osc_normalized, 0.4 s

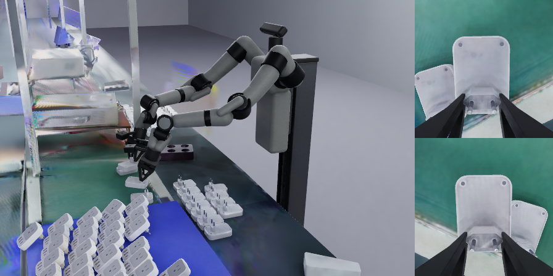R 608 -70 80, 33 16 -93, 46 -89 1, 34. L 605 112 70, 35 -16 -92, -46 -89 -2, 34. Camera 911 1703 818, -32 -88 -34, -94 34 0

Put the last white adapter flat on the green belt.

[-0.019, 0.017, -0.145, 0.010, -0.017, -0.264, 1.00, 0.006, -0.025, -0.081, -0.003, -0.007, 0.260, 1.00]
